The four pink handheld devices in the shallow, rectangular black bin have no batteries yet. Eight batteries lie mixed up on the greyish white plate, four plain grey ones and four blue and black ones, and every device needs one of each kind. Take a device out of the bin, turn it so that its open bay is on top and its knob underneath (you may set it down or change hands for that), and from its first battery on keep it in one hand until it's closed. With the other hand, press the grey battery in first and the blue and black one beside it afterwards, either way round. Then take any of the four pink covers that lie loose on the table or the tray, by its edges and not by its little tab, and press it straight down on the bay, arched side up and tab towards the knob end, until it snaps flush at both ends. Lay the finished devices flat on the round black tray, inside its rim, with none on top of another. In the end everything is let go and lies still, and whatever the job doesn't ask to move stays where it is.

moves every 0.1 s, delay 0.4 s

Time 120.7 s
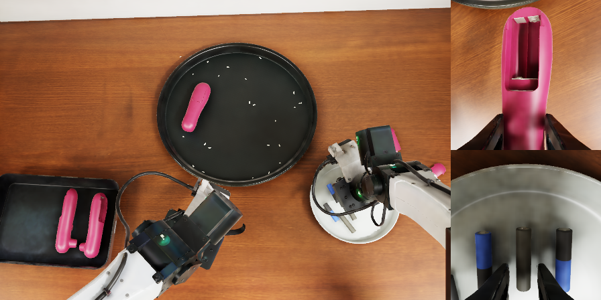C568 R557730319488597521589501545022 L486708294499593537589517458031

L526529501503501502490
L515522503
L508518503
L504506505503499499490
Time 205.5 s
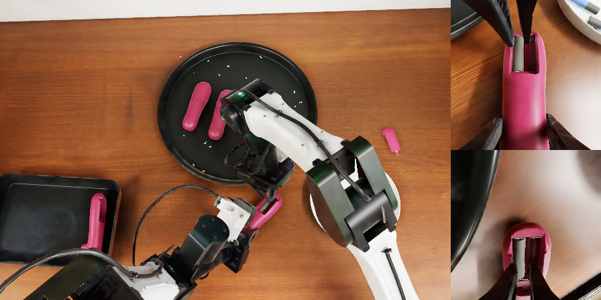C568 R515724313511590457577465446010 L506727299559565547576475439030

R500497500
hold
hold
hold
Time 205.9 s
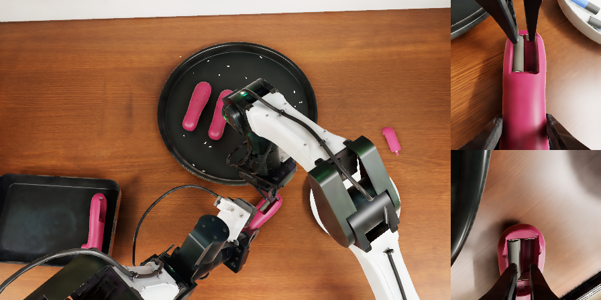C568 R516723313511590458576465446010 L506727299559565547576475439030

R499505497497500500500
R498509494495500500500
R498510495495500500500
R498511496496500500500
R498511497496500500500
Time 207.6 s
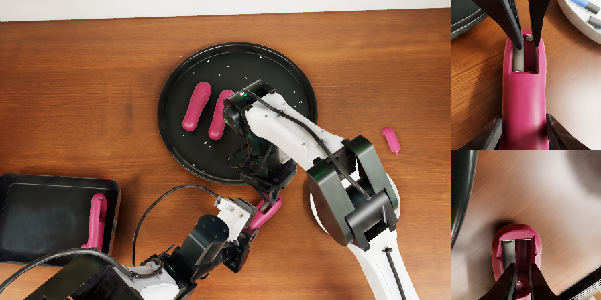C568 R516724312511588454576463447010 L506727299559565547576475439030

R497497507504500501500
R498497506504500501500
R499497504
R499498502502500500500
R499501500500500500500
R499504499498500500500
R499505499
R498503500
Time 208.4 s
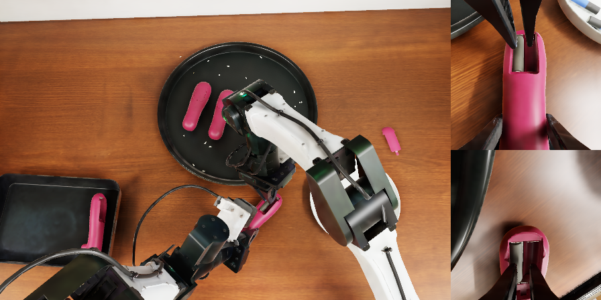C568 R516725313510589456577465447010 L506727299559565547576475439030

R498500501
R498500501
R498500501
R498501501
R498500501
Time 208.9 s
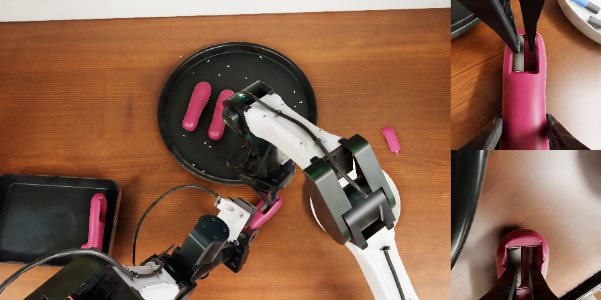C568 R516726312511588454576463447009 L506727299559565547576475439030

R498500501
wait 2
R498509500
R497517500500499500500
R497525499
R497532499499499499500
R498532499
R498531499
R498531499
R498531499
R498531499
R498531499
R498531499
R498531499
R497507507502500501500
R495482514505501503500
R496476513503500502500
R496471511502500501500
R498480505
R503493498499499498500
R505498497498499497500
R505498497499499497500
R505496498
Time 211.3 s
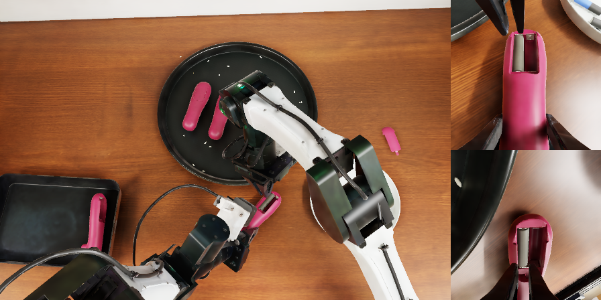C568 R513721315508589456577466446009 L506727299558565548576476440030

R504494499
R522487498506483506500
R540480496512467513500
R552473495519457518500
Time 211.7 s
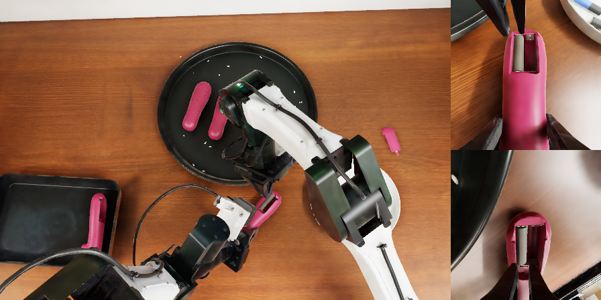C568 R513722315509588454577465447009 L506727299558565548576476440030

R556467500527453520500
R556472500530451517500
R556481495529450512500
R555489494530452506507
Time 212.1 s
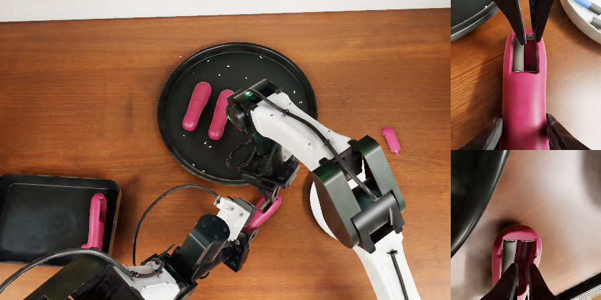C568 R520722313505593463590480462009 L506727299558565548576476440030

R553493494531455503507
R547495495528463500506
R541498496525469497500
R530507498517478496505
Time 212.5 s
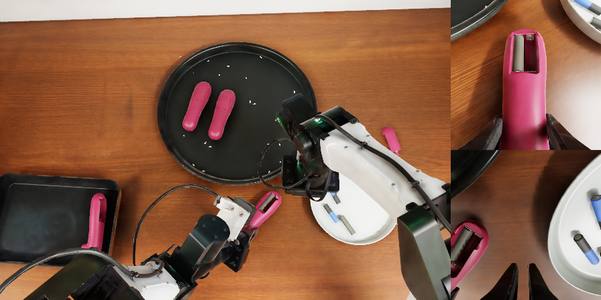C568 R536717314492600499600508503012 L506727299558565548576476440030

R521514498510484495500
R512517498503490495500
R507517496499494496500
R505514495497497497500
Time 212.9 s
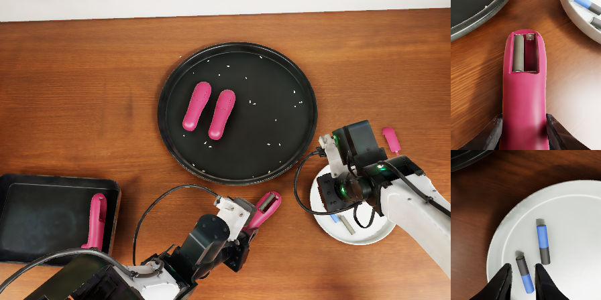C568 R549717316485596526594505535020 L506727299558565548576476440030

R505509493498499498500
R505504494
R505503494
R505503494
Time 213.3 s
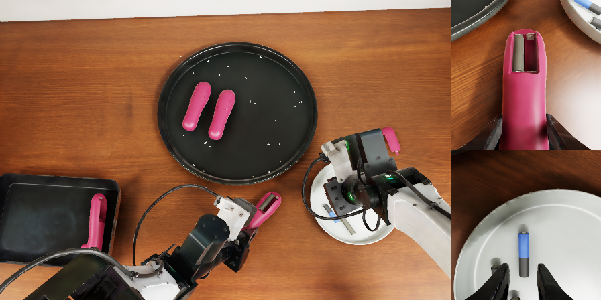C568 R551722317486595527590501543021 L506727299558565548576476440030

R505503494
R503501495
R502498498
R501497500
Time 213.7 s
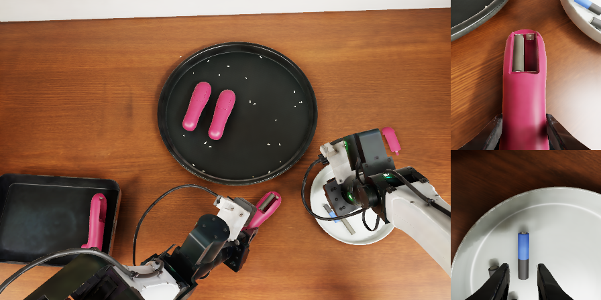C568 R551723317486596526590501544021 L506727299558565548576476440030

R501496502
R501497501
hold
hold
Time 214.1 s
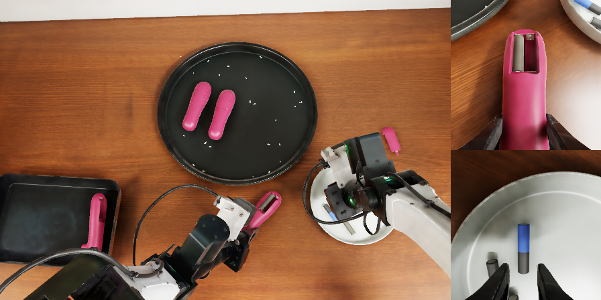C568 R552724315487596525590501543021 L506727299558565548576476440030

hold
hold
R501506499498501499500
R503512498496502498500
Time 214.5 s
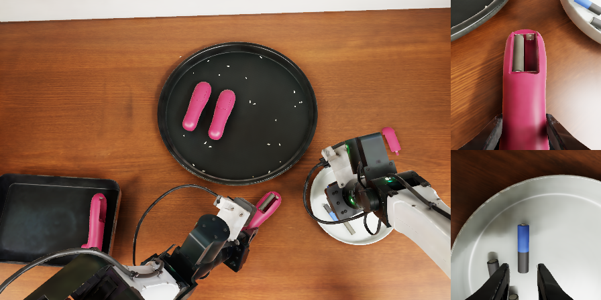C568 R552723316486596526590501543021 L506727299558565548576476440030

R503518498495502498500
R503523497493502498500
R503521496493501498500
R502518496494501498500
R501513498496501499500
R501510499497501499500
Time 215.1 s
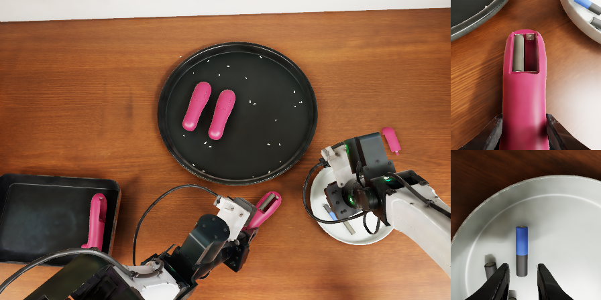C568 R552726316487596524590501543021 L506727299558565548576476440030

R501508499
R501507498
R501508498497501499500
R501507498
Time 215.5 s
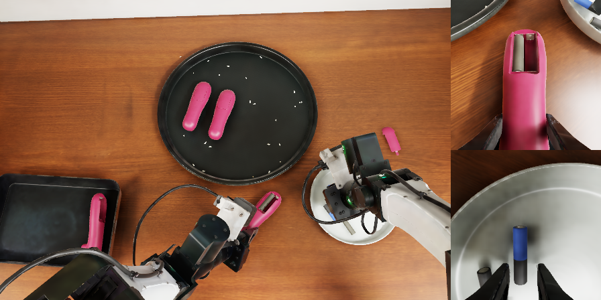C568 R552728316488597522590502543021 L506727299558565548576476440030

R501506499
R500502501
hold
hold
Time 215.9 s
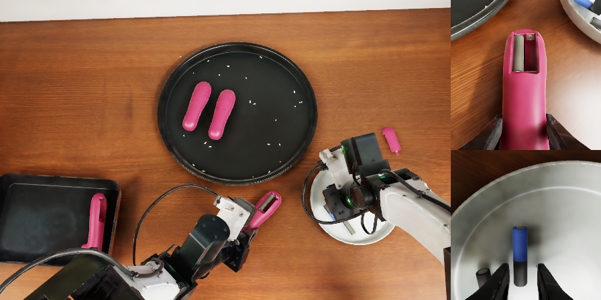C568 R552730315488597520590502543021 L506727299558565548576476440030

hold
R500500502501500500478
R500500501501500500478
R499500500500500500491
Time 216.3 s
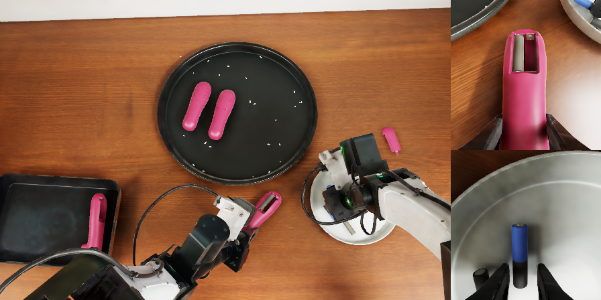C568 R552730315489597519591502542021 L506727299558565548576476440030

R499500499500500500491
R499500500500500501491
R492474505502508506491
R484449510503517511491
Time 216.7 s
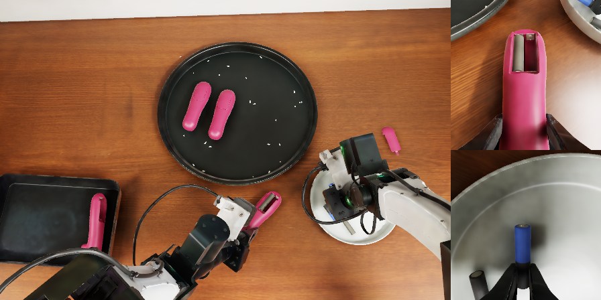C568 R553730315490597520591501542009 L506727299558565548576476440030

R475441509502530517491 L500500499507508506490
R467443510502540522491 L500501498514515512490
R462465492494547525491 L500500499520522517490
R461482481488552527491 L498501499524526521490
R458487479485554527491 L497501501525525521490
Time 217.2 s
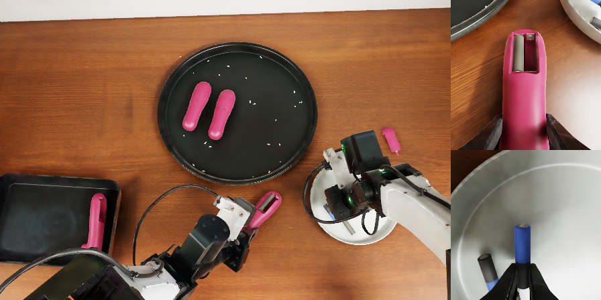C568 R552722315488598519596506528009 L506727299558565548576476439030

R458491477483555527491 L497501501524523520490
R459496477481552525491 L496501502518517515490
R460498477480549524491 L495501503514511512490
R464499481481542521491 L494501504510505508490
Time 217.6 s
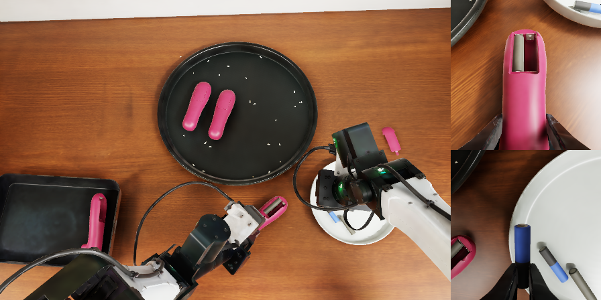C568 R540715312476595520594528481009 L507728298560566546561499421030

R468501482482536518491 L494501505507502506490
R476502487485527513491 L493502504505500505490
R482505489488520510491 L493501505504499504490
R489510491490513506491 L493501505504498504490
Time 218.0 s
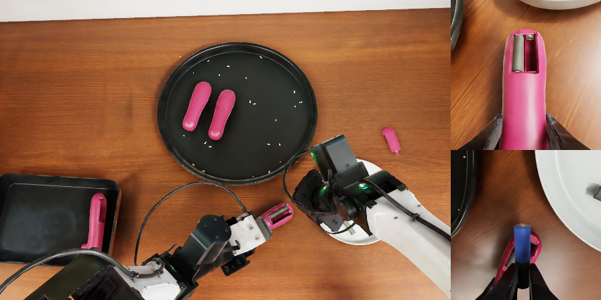C568 R527716307464591519566539436009 L507728297561566544548515413030

R494514491491507503491 L493501505504498503490
R497512491494503501491 L493501505504498503490
R498507492496501500491 L493501505503498504490
R498503492 L493502504503498504490
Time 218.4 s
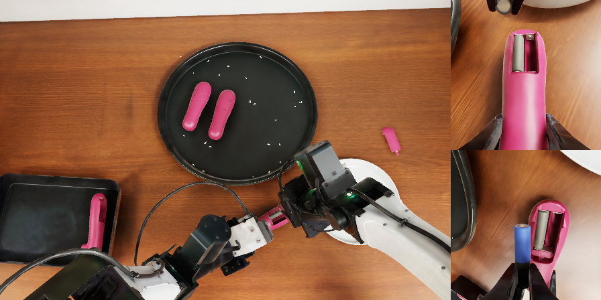C568 R520716306457588519543539418009 L507728297561566544546516413030

R498502493 L494500505504498503490
R498502493 L493501505504498503490
R499502493 L493501505504498503490
R499502494 L493502504503498503490
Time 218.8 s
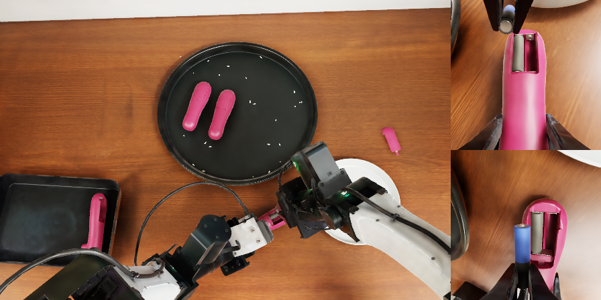C568 R520718305458589517539535415009 L507728297561566544546517413030

R500501495 L493502504503497503490
R500500497 L493502504503497503490
L493502504503497503490
L493502504503497503490
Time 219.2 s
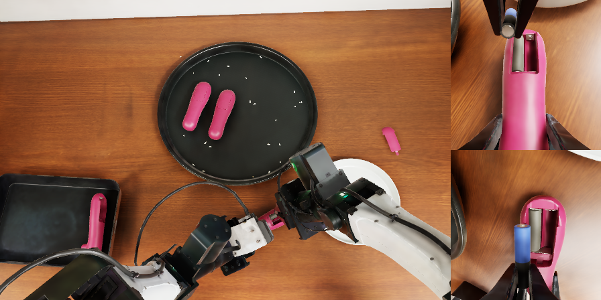C568 R520719304458589516540534415009 L507728297561566544546517413030

L493502504503498503490
L493502504503498503490
L493502504503497503490
R502503495496502500491 L493502504503497503490
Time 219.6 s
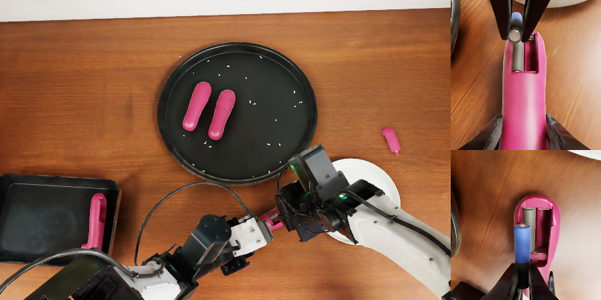C568 R520719304458589515540534415009 L507728297561566544546517413030

R505508489491505499491 L493502504503497503490
R503510492492505499491 L493502504503497503490
R500511498495504500491 L493502504503498503490
R500511502497503499491 L493502504503498503490
R500511503 L493502504503497503490
R501509503499501498491 L493502504503497503490
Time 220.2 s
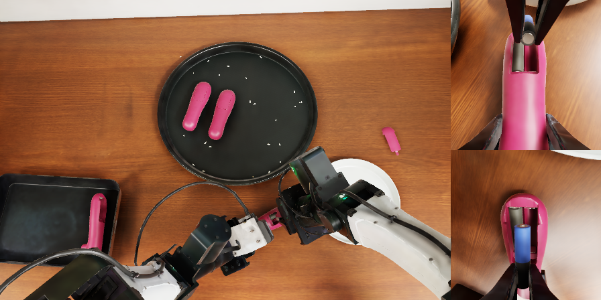C568 R521720301459590511538528412009 L507728297561566544546517413030

R501507503 L493502504503497503490
R502506503 L493502504503497503490
R502506503 L493502504503498503490
R502506503 L493502504503498503490
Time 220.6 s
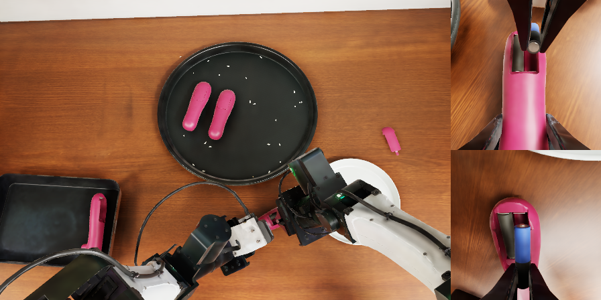C568 R520722301459591510537527411009 L507728297561566544546517413030

R501506503 L493502504503497503490
R502506503 L493502504503497503490
R502505502 L493502504503497503490
R502502501 L492502505503497503490
L492502505503497503490
L493502504503497503490
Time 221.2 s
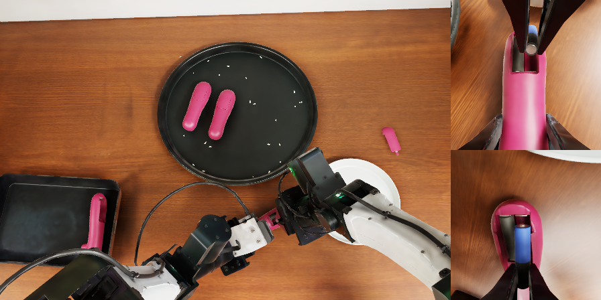C568 R520723301459591510537526411009 L507728297560566544545517412030

L492502505502497503490
L492502505502497503490
L493501505503497502490
L493501505503497502490
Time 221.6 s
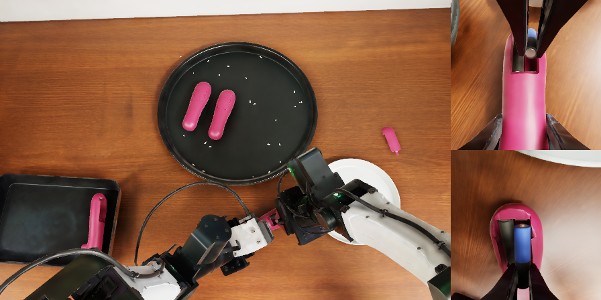C568 R520724301460591509537526411009 L507728297561566544544518412030

L492502505502497503490
L492502505502497503490
L493501505503497502490
L493501505503496502490
L492502505502496503490
L492502505502496503490
L493501505502496502490
L493501505503496502490
R499499501501499500514 L493501505503496502490
R499499501501499500508 L492502505502496503490
R499499501501500500505 L492502505502496503490
R499499502 L493501505502496502490
R499499502 L493500505503496502490
R498499502 L493501505503496502490
R498499502 L492502505502496503490
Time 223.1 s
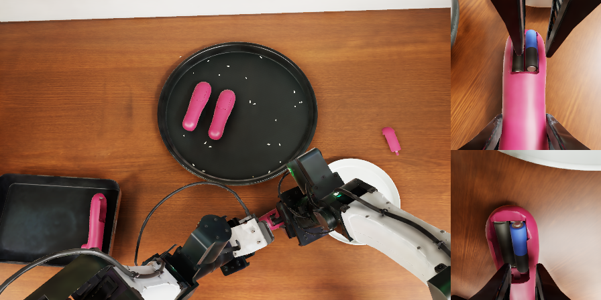C568 R521724301461592509537525411017 L507728297561566544544518412030

R504498507503500500493 L492502505502496503490
R510498513505500499493 L493501505502496502490
R509498511504499499500 L493500505503496502490
R506498508503499500500 L493501505503496502490
R502498504 L492502505502497503490
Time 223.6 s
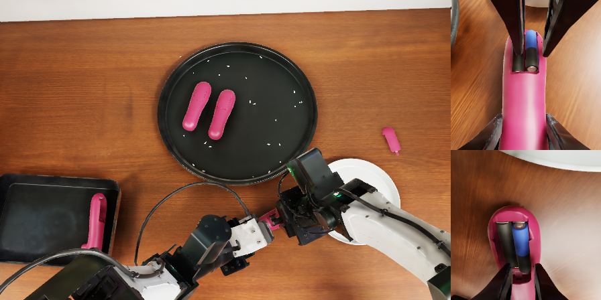C568 R521724301460591509537525411014 L507728297561566544545518412030

R501498503 L492502505502497503490
R500498502 L493501505503497502490
R500498502 L493501505503497502490
R500498502 L492502505502497503490
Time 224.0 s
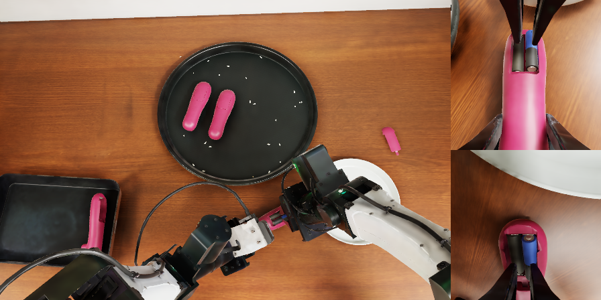C568 R523724304461591512538528412011 L507728297561566544545518412030

R500498501 L492502504502497503490
R499498501 L493501505503497502490
R499498501 L493501505503496502490
R499498501 L492502505502497503490
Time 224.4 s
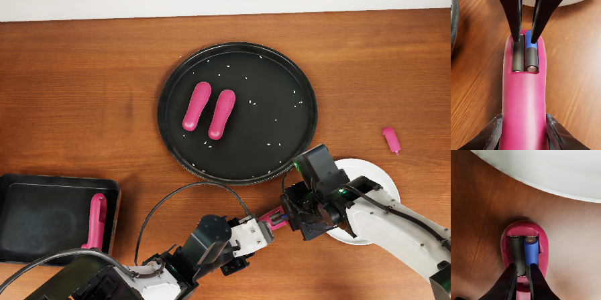C568 R523724304461591512538528412011 L507728297561566544545518412030

L492502505502497503490
L493501505503497502490
L493501505503497502490
L492502505502497503490
R498501500 L492502505502497503490
R497502500499501501500 L493501505503497502490
R497501500 L493500505503497502490
R498501499 L492502504502497503490
R498505497497501500500 L492502505502497503490
R499511494495501500500 L493501505503497502490
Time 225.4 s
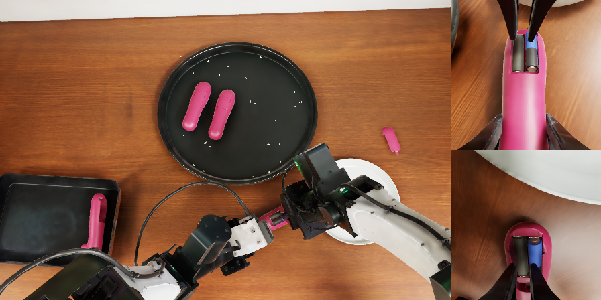C568 R523723305461591513538529412011 L507728297561566544545518412030

R499511493495501500500 L493501505503497502490
R500511493495501500500 L492502505502497503490
R500510493495501499500 L492502505502497503490
R501510493495501499500 L493501505503497502490
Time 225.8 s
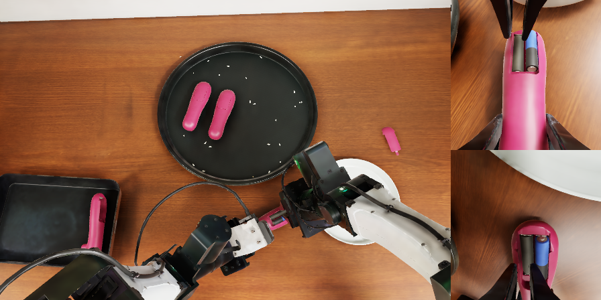C568 R522723306460591514538530413011 L507728297561566544545518412030

R501510493495501499500 L493500505503497502490
R501508493496501499500 L492502505502497503490
R501507494497501499500 L492502505502497503490
R501505495 L493501505503497502490
